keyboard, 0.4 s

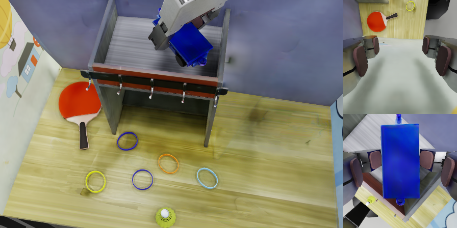R 20 669 568, -18 92 35, 85 -3 52, 63. L -425 577 433, 2 100 -1, -15 -1 -99, 102. Camera 1092, 0 89 46, 100 0 0

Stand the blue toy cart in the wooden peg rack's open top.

R> a12 f15 s2 k2 q2 j1 x2
